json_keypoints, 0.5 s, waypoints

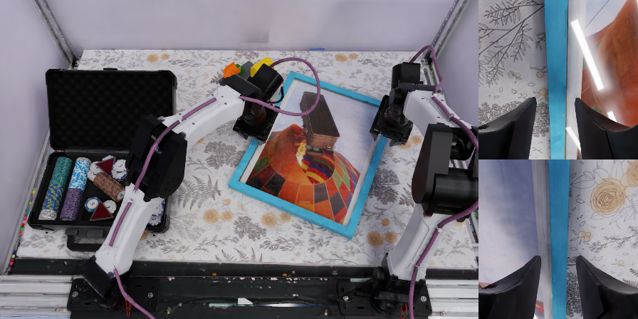R 401 -362 59, 37 -18 -91, -42 -91 1, 39. L 413 -17 44, 35 -15 -92, -43 -90 -1, 41. Camera -186 -5 929, 51 3 -86, 2 -100 -2
{"right": {"points": [356.1, -341.2, 168.7, 412.8, -335.5, 59.1, 388.3, -389.0, 59.4]}, "left": {"points": [371.3, 1.6, 155.0, 400.3, -44.7, 43.9, 426.3, 10.7, 44.5]}}

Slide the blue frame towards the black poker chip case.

{"right": {"points": [354.6, -341.7, 139.8, 410.4, -335.6, 29.7, 386.0, -389.0, 30.1]}, "left": {"points": [372.4, 1.6, 138.0, 403.6, -45.8, 28.0, 428.9, 9.3, 28.2]}}
